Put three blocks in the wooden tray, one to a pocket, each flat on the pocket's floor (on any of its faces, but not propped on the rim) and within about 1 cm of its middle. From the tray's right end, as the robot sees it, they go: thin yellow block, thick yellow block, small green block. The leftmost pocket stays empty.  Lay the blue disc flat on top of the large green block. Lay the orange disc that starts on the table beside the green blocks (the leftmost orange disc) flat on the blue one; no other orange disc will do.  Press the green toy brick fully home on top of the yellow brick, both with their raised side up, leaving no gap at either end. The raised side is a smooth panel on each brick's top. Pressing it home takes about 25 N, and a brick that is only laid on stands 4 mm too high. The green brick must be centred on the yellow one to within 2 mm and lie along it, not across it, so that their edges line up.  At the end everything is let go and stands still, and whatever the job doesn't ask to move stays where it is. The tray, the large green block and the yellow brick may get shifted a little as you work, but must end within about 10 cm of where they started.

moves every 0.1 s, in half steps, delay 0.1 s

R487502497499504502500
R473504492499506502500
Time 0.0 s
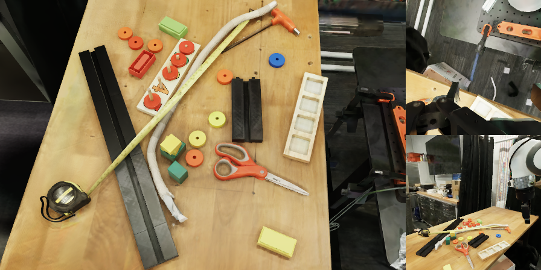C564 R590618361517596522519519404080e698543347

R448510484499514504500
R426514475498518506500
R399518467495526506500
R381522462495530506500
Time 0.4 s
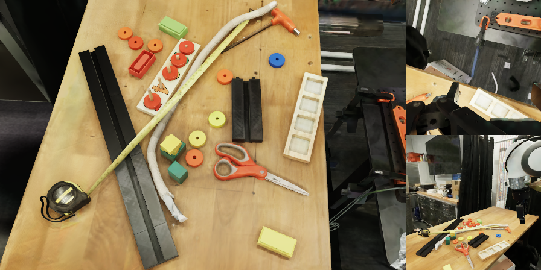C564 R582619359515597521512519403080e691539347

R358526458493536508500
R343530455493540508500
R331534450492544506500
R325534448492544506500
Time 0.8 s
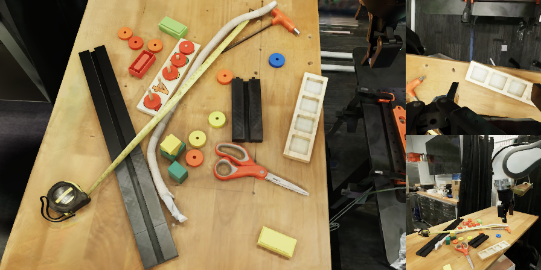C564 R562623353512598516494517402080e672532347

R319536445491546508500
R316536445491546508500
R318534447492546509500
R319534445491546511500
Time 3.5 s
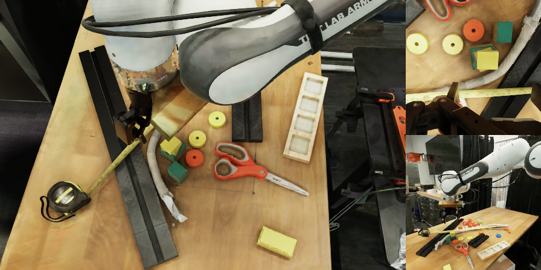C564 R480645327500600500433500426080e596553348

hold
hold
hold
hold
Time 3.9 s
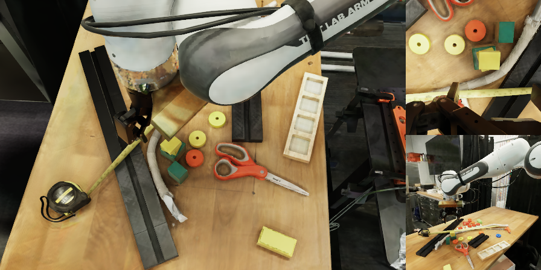C564 R480644328500600500433501426080e596553348

hold
R504510495500500500471
R509520492500500500471
R518538486499498502474
R526554480499498502483
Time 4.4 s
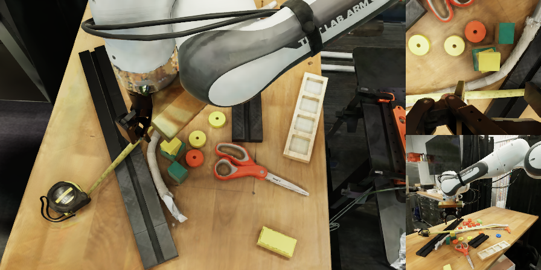C564 R481646327501600500433501426059e596553348

R520562483500498503492
R513566488
R505550494
R501536498498500506500
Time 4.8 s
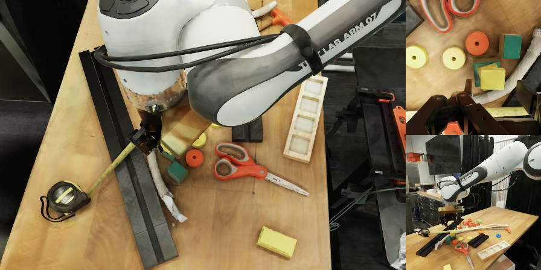C564 R483655325503600501434503425051e595554347

R499520502498500506500
R499510502499500507500
R500506500499500507500
R500504500498500506500
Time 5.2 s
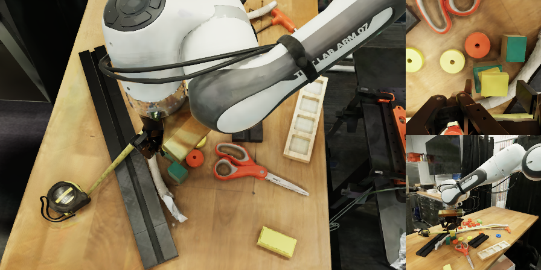C564 R483657325503600501434502425051e594555347

R501504498498500506500
R500504500498500506500
R500504500498500506500
R503502500
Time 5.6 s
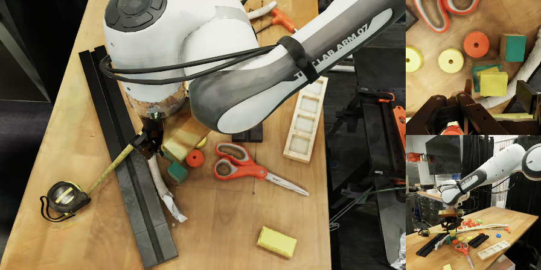C564 R482658325501600501434501425051e594555347

R507498501
R507494501
R506492502
R504492501
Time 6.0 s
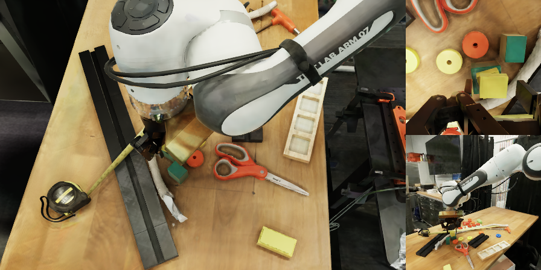C564 R483658325500600500434500425051e595554347

R503496500
hold
hold
R498502496
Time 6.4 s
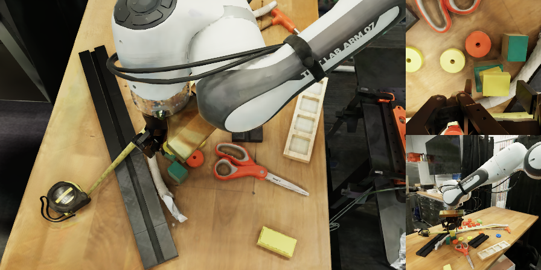C564 R483658325500600501434500425051e595553347

R498502496
R498502496
hold
hold
hold
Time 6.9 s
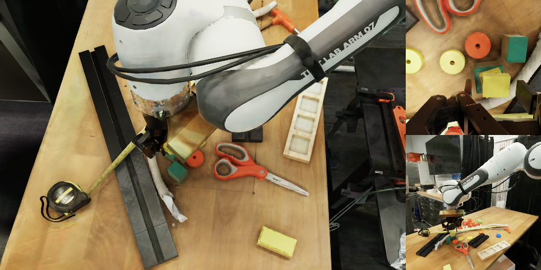C564 R483658325500600500433500425051e595553347

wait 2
R497502500500498500460
R497502500500498500460
R497502500500498500460
R497502500500498500461
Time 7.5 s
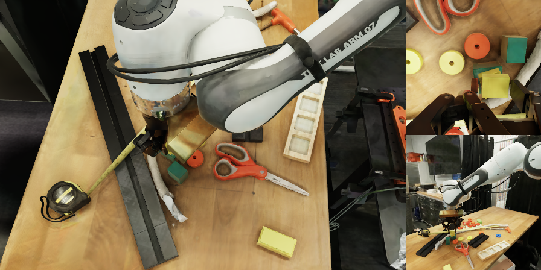C564 R483658325500600500433500425031e595553347

R497502500500498500469
R497502500500500500469
R497502500500500500469
hold
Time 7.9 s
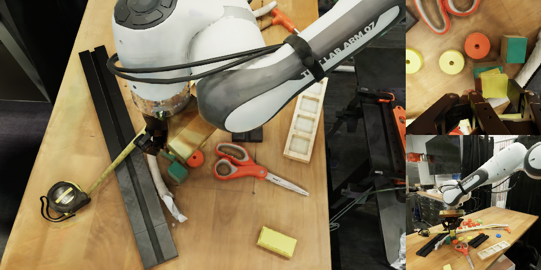C564 R483658325500600500434500425031e596553347

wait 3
R497490500
R497478500
R510460506
R524444513501498498490
R563442528501492498490
R601444543501488496490
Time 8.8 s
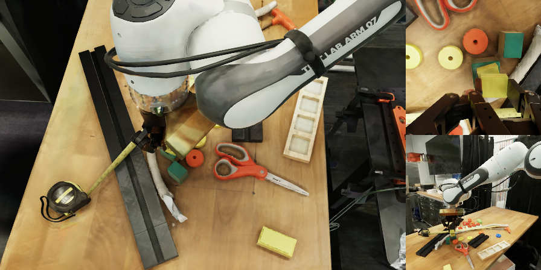C564 R482654326498600500435498424031e598551348

R647458563501482496490
R681470576503480497490
R698480583503478500490
R708486587502476501490
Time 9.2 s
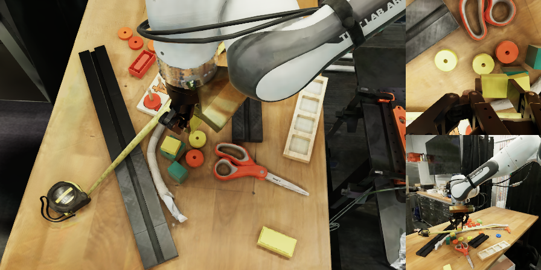C564 R499651335501600499443500418031e611542350

R713490585502476501490
R710490585503476503490
R707490586502476504490
R703490584502476504490
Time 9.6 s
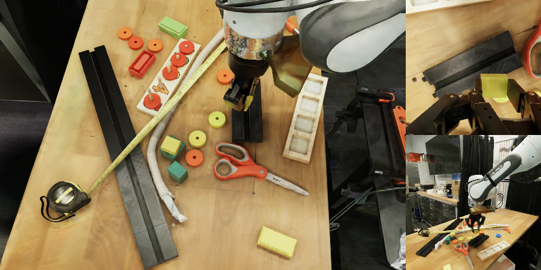C564 R526652348502600499454501411031e631533350

R697496582500476506490
R689504578502476507490
R653516559501482508490
R619524540501488508490
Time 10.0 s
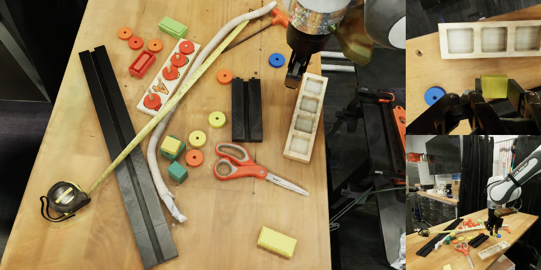C564 R551654361503600500465501406031e650529349

R574528519499494507490
R542528507500496506490
R520522502
R510518501
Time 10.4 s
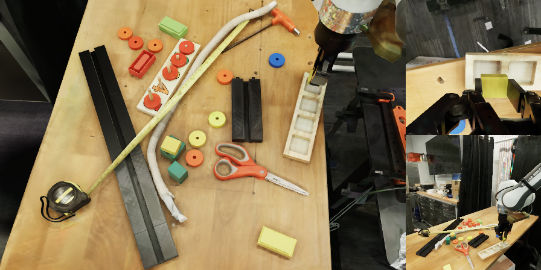C564 R560659363501600500468501405031e658529348

R504512501
R504510501
R502504501
hold
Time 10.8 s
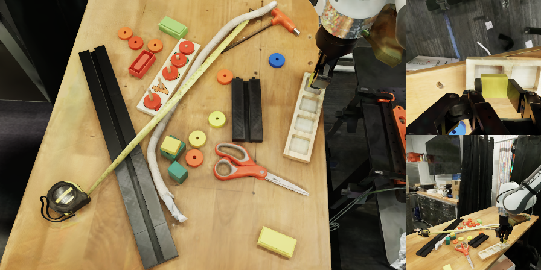C564 R560661363501600501468501405031e657529348

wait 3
R502496501
R504498501
R503498500
R504496498
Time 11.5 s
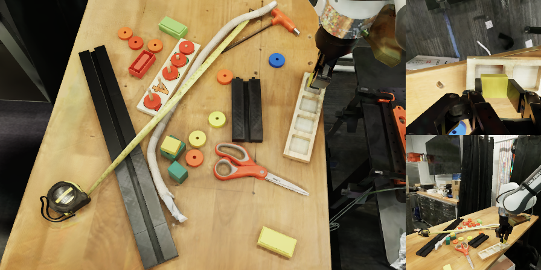C564 R560662363500600500468501405031e657529348

R503496497
R503496497
R503496497
R501498496
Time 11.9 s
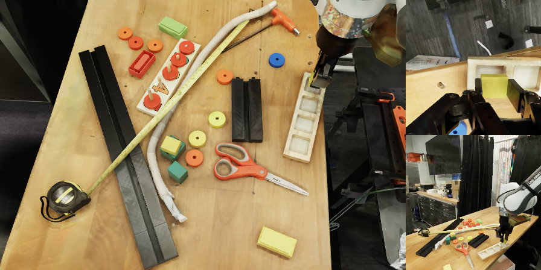C564 R560661363500600501468500405031e658529348

hold
hold
hold
hold
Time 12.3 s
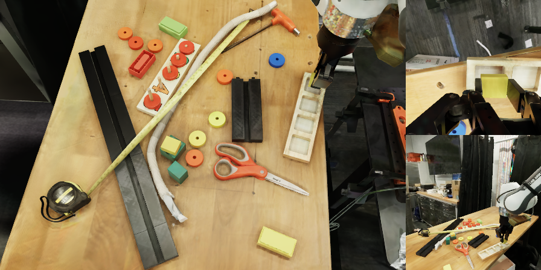C564 R560661363500600500468500405031e658529348

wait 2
R497508503
R498514506498502499490
R498516506
R496520505
R495524503
R494528500
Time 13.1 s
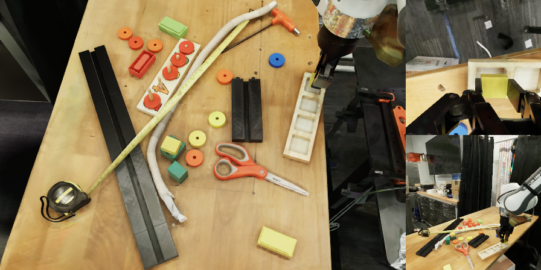C564 R561662363500600500467500406031e657529348

R496528502
R494522500
R494516500
R493512502
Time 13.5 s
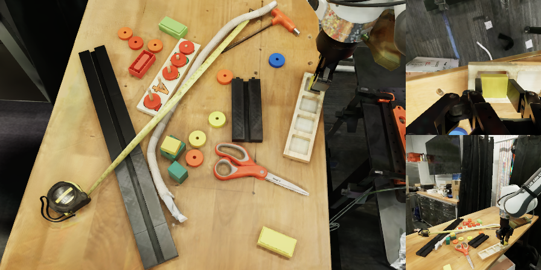C564 R561665363500600500467500406031e656529349

R493508502
R493508502
R493508502
R494508500
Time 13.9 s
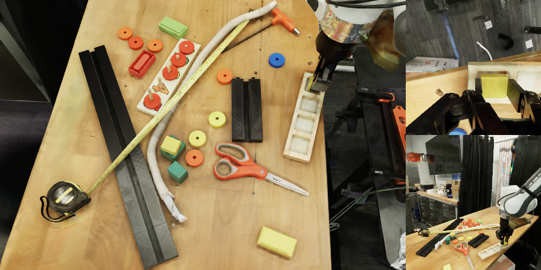C564 R561665363500600500467500406031e655529349

R496506502
R496502502
R496500502
R496496502
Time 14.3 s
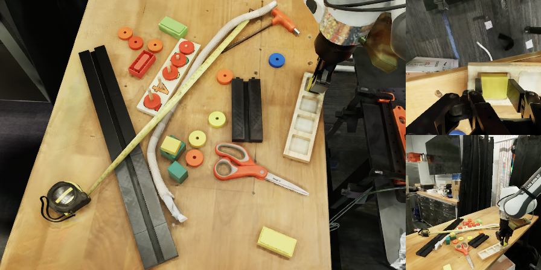C564 R561666363500600500467500405031e654529349

R496496502
hold
hold
hold
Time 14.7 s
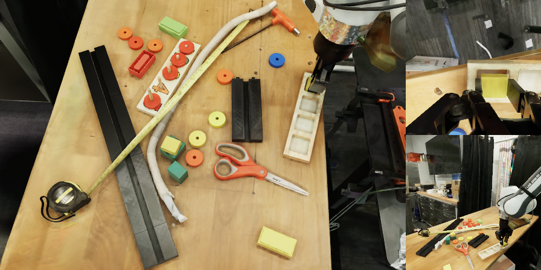C564 R560666364500600500468500405031e653529349

hold
hold
R503500500500502500515
R503500500500502500515
R503498500500502500515
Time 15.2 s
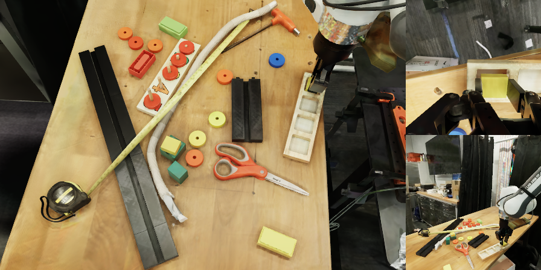C564 R560666363500600500467500405036e653529349

R502498501501500498509
R502486501
R502476501
R503454500
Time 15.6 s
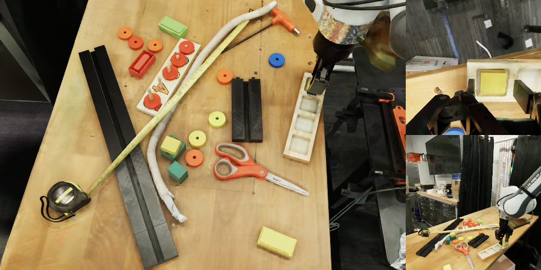C564 R560665364500600500467499406046e654529349

R506434500501496498500
R489412491502480501506
R473398482502464501506
R435408462502444501500
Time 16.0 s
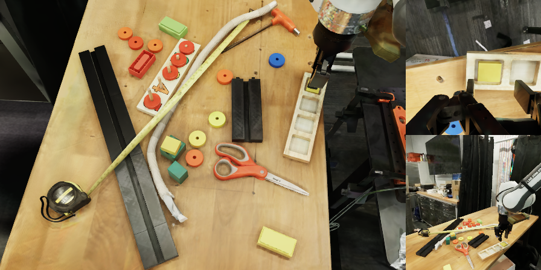C564 R557656363500600500474499403052e657529349

R404422443501432498500
R376450429501424498500
R357476423501420496500
R345496422502418494500
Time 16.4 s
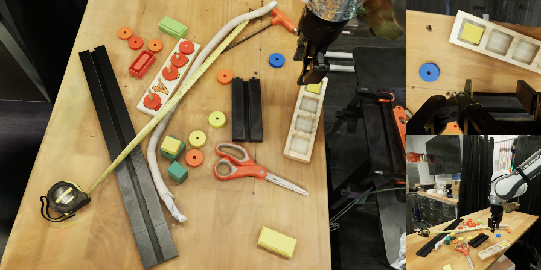C564 R542644354496600499510500400052e652530349

R338506424502416491500
R335508424504416493500
R332506427504416493500
R332504427505416494500
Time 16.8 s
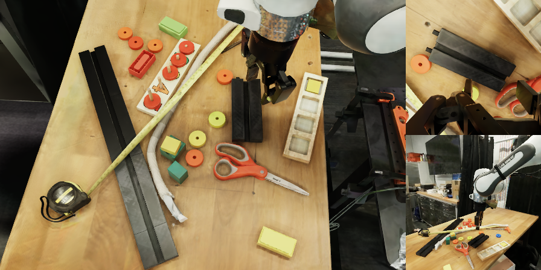C564 R519643342497600498550499413052e632533350

R331502426507416495500
R337506429507420495500
R341512430507422495500
R366520444505442497500
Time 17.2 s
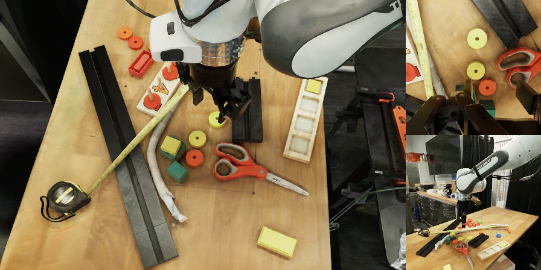C564 R497642331498600498581500441052e613540349

R389526456505462497500
R427532474505480497500
R454534486505488497500
R477528493505494497500
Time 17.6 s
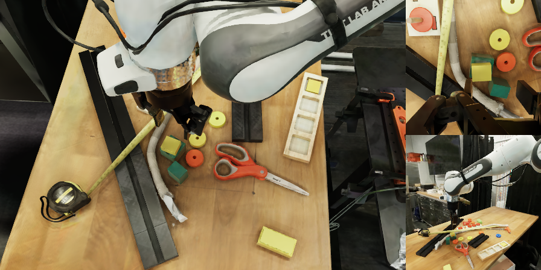C564 R484647326499600497589499454052e600549347

R489524498507496498500
R496516499507496498500
R498512499507496498500
R500508497506496500500
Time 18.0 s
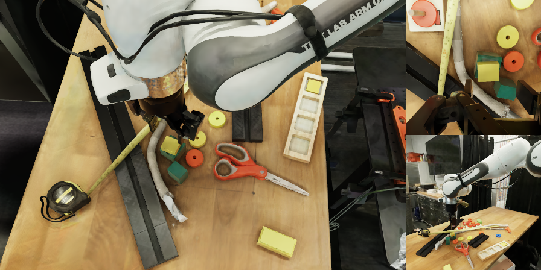C564 R483649326500600497589499455052e597552347

R500506497506498500500
R500504497506498500500
R500504497506498500500
R500504497506498500500
R500504497506498500500
R500504497506498500500
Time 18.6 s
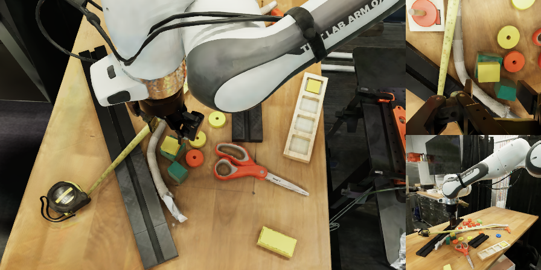C564 R483650326500600498589499455052e597552347

hold
hold
hold
hold
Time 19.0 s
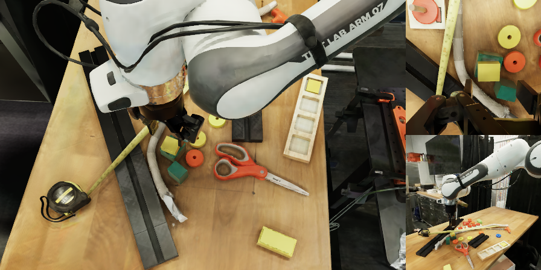C564 R483650325500600500590500457052e597552347

hold
hold
hold
hold
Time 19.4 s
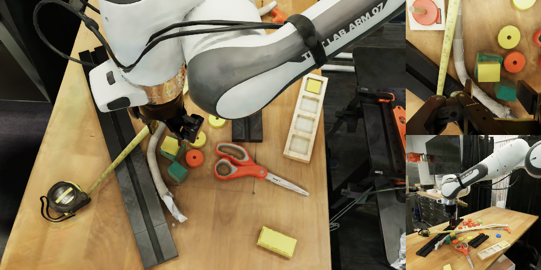C564 R483650325500600500590500456052e596552347

R500526503500496500500
R500552503500490500500
R500560503500490500500
R499560502499490502500
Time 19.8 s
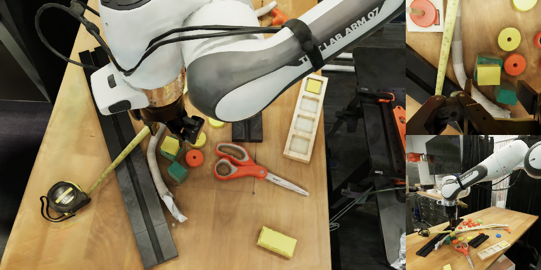C564 R483654326502600501590498457052e595554347

R494544500499492504500
R494530500498492506500
R494518500498494506500
R497510500498494506500
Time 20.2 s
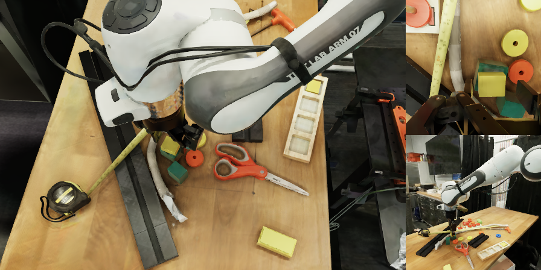C564 R483660326503600501591497458052e593556347

R497506500499494507500
R497506500499494507500
R497506500498494506500
R498506499498494506500
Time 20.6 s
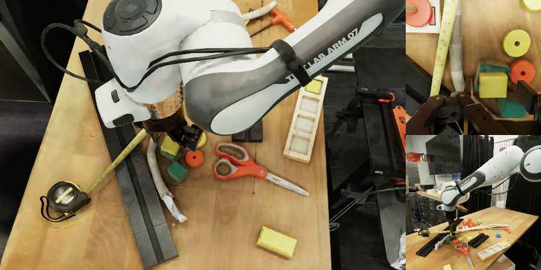C564 R483661326502600501591498458052e593556347

R502504501498496506500
hold
R506496502
R506492502
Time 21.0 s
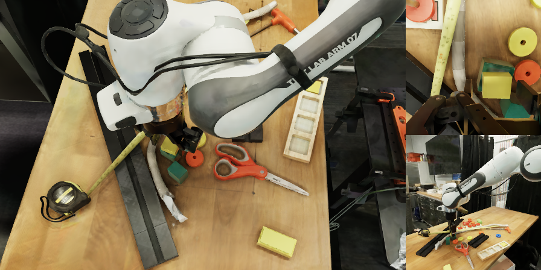C564 R482662325500600500592500460052e593556347

R504490501
R504492501
R503496500
hold
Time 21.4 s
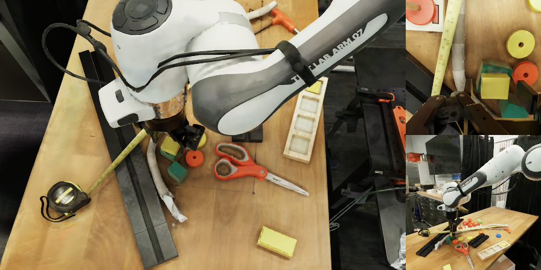C564 R483661326499600501592501460052e594555347

R500502497
R498504496
R498502496
R497502497
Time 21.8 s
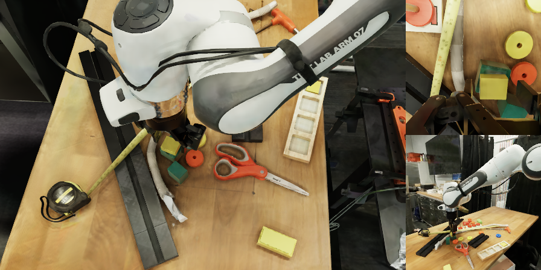C564 R483661326500600500592500460052e594554347

R497502497
R497502497
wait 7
R497502497500500500460
R496502499500500500460
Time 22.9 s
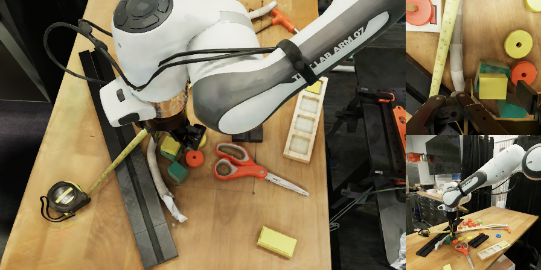C564 R483661326500600500592500460048e594554347

R497500500500500500460
R497500500500500500460
R497500500500500500469
R497500500500500500469
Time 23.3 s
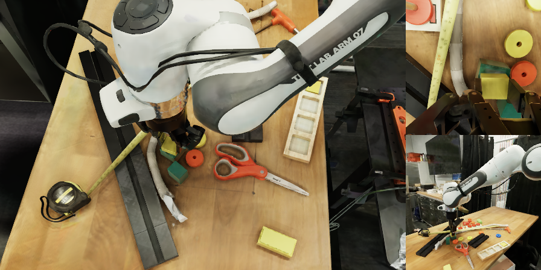C564 R483661326500600500592500460031e594555347

R497500500500500500469
hold
hold
hold
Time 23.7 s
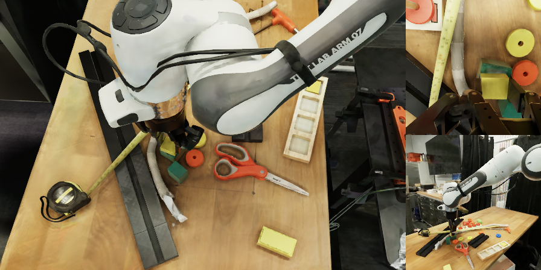C564 R482661326500600500592500460031e594555347

hold
R502488501
R502476501
R513460503
R526446510500504497490
R564444521501524496490
R597444532501542496490
